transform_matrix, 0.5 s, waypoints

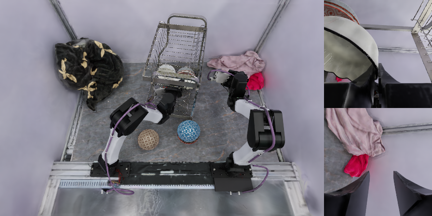R 472 -385 181, 94 -21 -26, 20 -27 94, 40. L 444 -70 177, 97 -23 6, -3 16 99, 5. Camera -168 16 955, 49 3 -87, 1 -100 -3
right matrix: 0.272 0.201 0.941 0.472 0.938 -0.273 -0.213 -0.385 0.214 0.941 -0.263 0.181; gripper: 0.040
left matrix: 0.236 -0.028 0.971 0.444 0.960 0.159 -0.229 -0.070 -0.148 0.987 0.064 0.177; gripper: 0.005

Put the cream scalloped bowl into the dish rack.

right matrix: 0.272 0.200 0.941 0.472 0.938 -0.272 -0.213 -0.385 0.214 0.941 -0.261 0.181
left matrix: 0.256 -0.059 0.965 0.448 0.949 0.205 -0.239 -0.072 -0.183 0.977 0.108 0.153; gripper: 0.000
